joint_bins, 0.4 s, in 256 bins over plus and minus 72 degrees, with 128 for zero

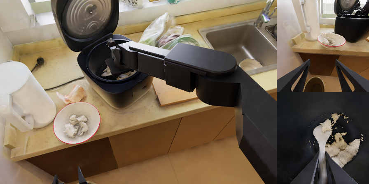R joints -78 1 98 -39 -104 -18 52, 647 18 129, 27 25 -93, 29 -94 -17, 16. L joints -28 1 10 119 4 -5 -15, 307 253 89, 97 7 -24, 7 -100 0, 70. Camera 113 71 773, 54 -15 -83, -27 -96 0

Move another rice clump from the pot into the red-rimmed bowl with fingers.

128 127 128 129 129 128 126 0 128 128 128 128 128 128 128 180
